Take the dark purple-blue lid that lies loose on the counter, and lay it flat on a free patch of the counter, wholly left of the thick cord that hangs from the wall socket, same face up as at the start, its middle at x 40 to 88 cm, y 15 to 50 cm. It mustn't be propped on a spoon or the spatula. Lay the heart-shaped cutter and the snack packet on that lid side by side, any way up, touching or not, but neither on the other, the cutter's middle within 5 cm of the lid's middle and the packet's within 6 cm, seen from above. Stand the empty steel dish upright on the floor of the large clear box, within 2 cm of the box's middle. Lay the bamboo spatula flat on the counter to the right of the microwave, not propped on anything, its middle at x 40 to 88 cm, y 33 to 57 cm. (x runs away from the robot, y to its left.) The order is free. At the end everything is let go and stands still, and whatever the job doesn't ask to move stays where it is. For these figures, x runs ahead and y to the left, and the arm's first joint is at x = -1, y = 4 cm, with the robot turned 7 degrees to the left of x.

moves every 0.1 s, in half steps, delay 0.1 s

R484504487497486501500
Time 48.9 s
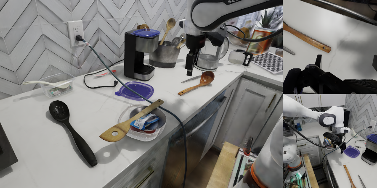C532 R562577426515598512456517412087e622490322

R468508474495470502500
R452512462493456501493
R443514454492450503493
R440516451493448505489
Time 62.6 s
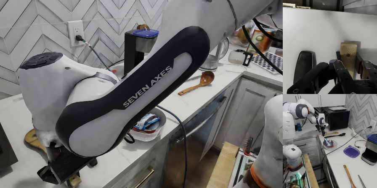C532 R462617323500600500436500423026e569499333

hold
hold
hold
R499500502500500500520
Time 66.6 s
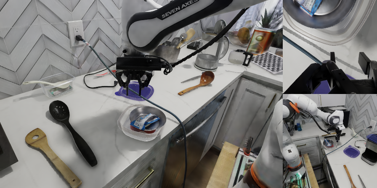C532 R501595403502600502400502496046e595490340

R537498551495520504500
R537500555495520504500
R535500559495520504500
R536502570495524504500
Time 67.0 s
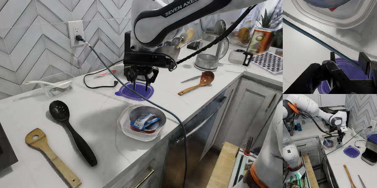C532 R508595413502600502400502506046e596490341

R526502559495520504500
R526504563495520504500
R525506565495522504500
R528508568495524504500
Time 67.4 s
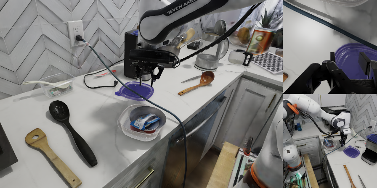C532 R515595423502600502401501516046e595491343

R521508558494520503500
R517514549494518503500
R509518539494516503500
R506520532495514504500
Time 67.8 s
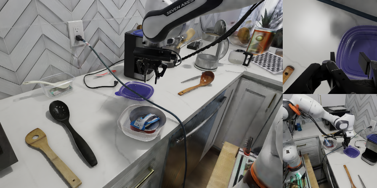C532 R520596433502600502403502526046e593491346

R503520529495512506500
R501518523495512506500
R501514519495510506500
R499510515495510506500
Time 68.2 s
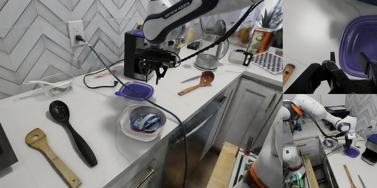C532 R522599438503600502405502531046e591492349

R498508512495508506500
R498508512495508506500
R498508512495508506500
R498506508495506504500
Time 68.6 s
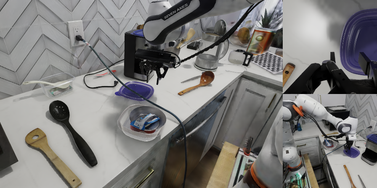C532 R523601440503600502406502533046e590493350

R495504504495504504500
R493502501495504504500
R492500498495504506500
R492500498495504506500
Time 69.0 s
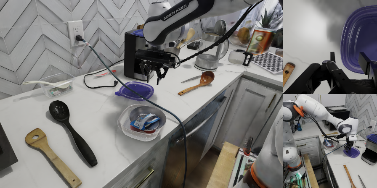C532 R523602441503600502406502534046e590493351

R493498496495502506500
R495498497
R496500498
R497500496
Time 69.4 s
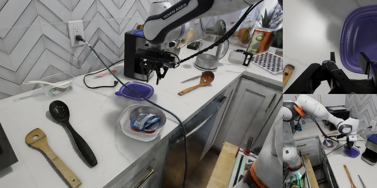C532 R523601441501600500407500537046e590493351

R497500496
hold
hold
hold
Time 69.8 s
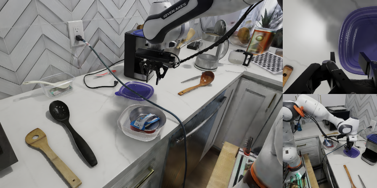C532 R522602441500600500407500536046e589493351

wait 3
R497522496501502498500
R492542494
R492560494
R493566496
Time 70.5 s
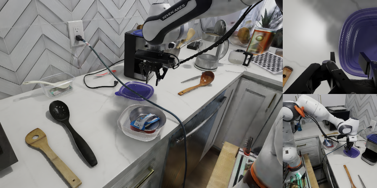C532 R522604440501600499406501535046e588494352

R496562500504506502500
R497542501504506502500
R498532499503504504500
R498526499503504504500
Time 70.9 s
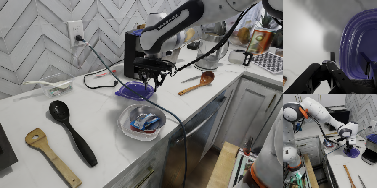C532 R521612440502600498406502535046e585496354

R498524499504504505500
R500522500505502503500
R501522498
R501522498
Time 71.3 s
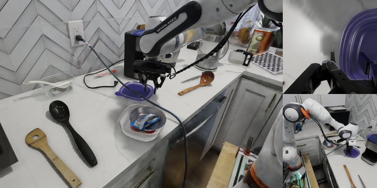C532 R521615440502600498407502536046e584496355

R501518498
R499518497
R499516497
R499514497
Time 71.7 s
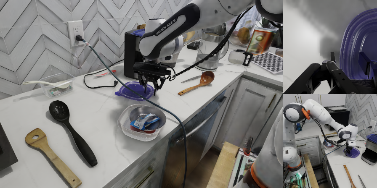C532 R521617440502600498407502536046e583497356

R499510497
R499508497
R499508497
R499508497
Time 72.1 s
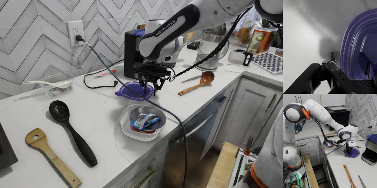C532 R521617441502600499407502536046e583497356

R502508496
R504506493
R505506491
R505506491
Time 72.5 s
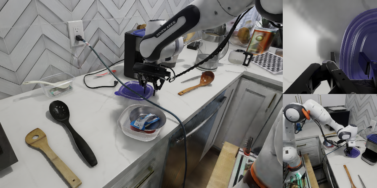C532 R521618441500600500407500536046e583497356

R505506491
R505506491
R505506491498502499460
R505506491498502499460
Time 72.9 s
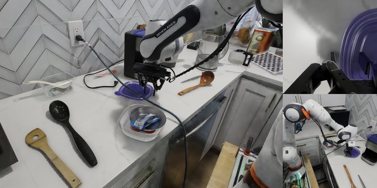C532 R521618441500600500407500536044e583497356

R507506490498502499460
R509508491498502499469
R509510491499502497479
R509510491499502497479
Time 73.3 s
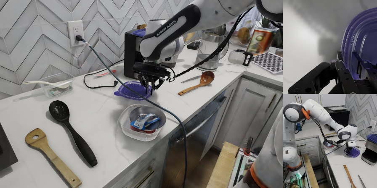C532 R520617441499600501407499536022e583496356

R509510491497502496479
R509510491
R509510491
R509510491
R509510491
R510498489
R511484488
R519472485497506496490
R526458480497512496490
R541452474499522497490
R549446471499526497490
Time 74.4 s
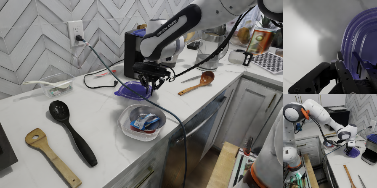C532 R521616440499600500408499539022e584496355

R555448472499528497490
R550456478500520496490
R546462481500518496490
R542466484501514494490
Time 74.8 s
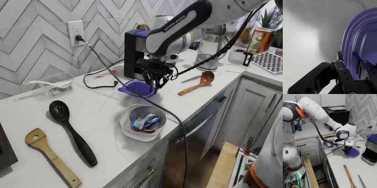C532 R525612437498600499413499550022e589494352

R539470486501514494490
R538470488501514494490
R538468488501512494490
R537468490501512494490
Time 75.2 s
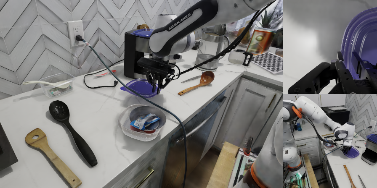C532 R528611435498600499417499556022e592492350

R537468490503512495490
R533470492503510495490
R528474494503506495490
R524476497501504494490
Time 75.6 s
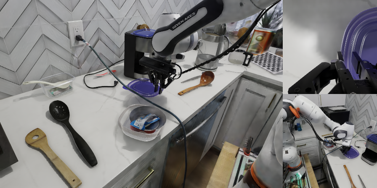C532 R530610434498600499420499560022e594492348

R521478499
R520478501
R520478501
R515480501
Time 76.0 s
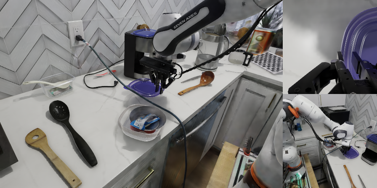C532 R531609434499600499421500561022e595491347

R508484502
R502490501
R497496501
R496502500
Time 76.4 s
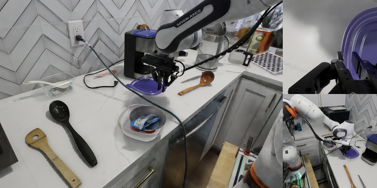C532 R534607434501600500421501561022e597491346

R493504501
R495504502
R496504503
R498504504
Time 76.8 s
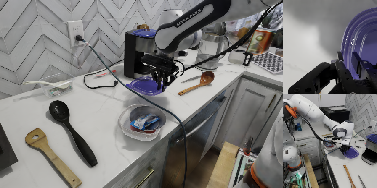C532 R533607433501600500421501561022e597491346

R498504504
R498504504
R498504504
R498502504
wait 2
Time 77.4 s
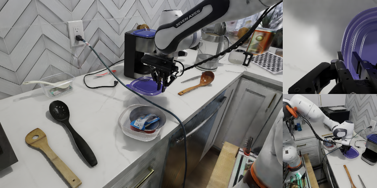C532 R533607434501600500421501561022e596491346

hold
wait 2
R499472497
R499444497
R491406486501504503490
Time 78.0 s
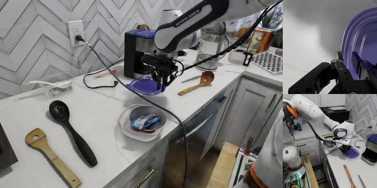C532 R533606434501600500421501561022e597491346

R485376472501506503490
R467372442501508503490
R449378415502508501490
R439412405502508501490
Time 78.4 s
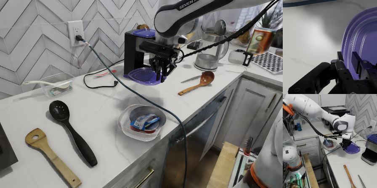C532 R529591431500600499423501564022e600490343

R436444406503508499490
R440470415501506498490
R461486441
R458492447501506498490
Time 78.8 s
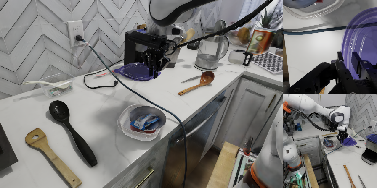C532 R519582418500600499425500566022e604489338

R452492446500506500490
R438492436500506500490
R449494446
R441496449500506500490
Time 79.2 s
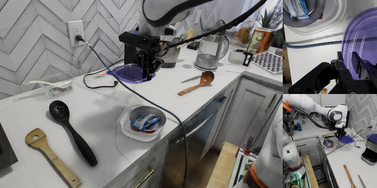C532 R512581411500600500427500568022e603489337

R433498452500506500490
R421498448497508501490
R434500459
R428506460497506501490
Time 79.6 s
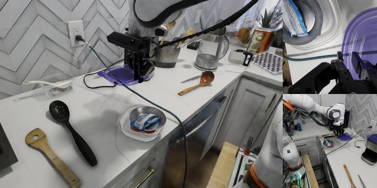C532 R503580404500600501429499570022e600489337

R421510461497506501490
R409514457496506500490
R424512465495506502490
R424528469495506502490
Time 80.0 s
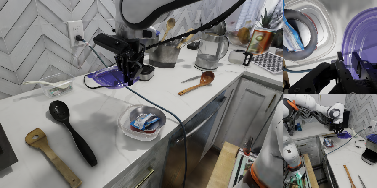C532 R494581399501600502430499572022e595490339

R426540473495506502490
R418552471495506502490
R429544477495506504490
R432556483497506505490
